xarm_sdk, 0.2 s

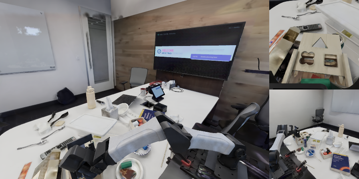R 490 419 132, 84 -9 -54, -12 -99 -2, 56. Camera 87 534 648, 62 -71 -34, -75 -66 3
arm.set_servo_cartesian([490.4, 418.8, 132.4, -178.1, -57.6, -8.5])
arm.set_gripper_position(645)

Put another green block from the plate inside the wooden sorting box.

arm.set_servo_cartesian([490.5, 418.9, 132.3, -178.1, -57.6, -8.5])
arm.set_gripper_position(240)
